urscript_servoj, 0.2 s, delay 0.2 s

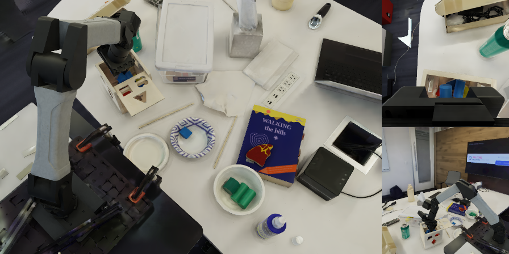R joints 25 137 97 -39 -28 -53, 394 236 114, -5 49 -87, 98 -13 -13, 26. Camera 86 -343 932, 34 29 -89, 65 -76 0
servoj([0.4328, 2.3864, 1.6892, -0.6883, -0.4885, -0.9225])
rq_move(166)

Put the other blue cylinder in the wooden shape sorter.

servoj([0.4329, 2.3857, 1.6843, -0.6801, -0.5000, -0.9227])
rq_move(200)
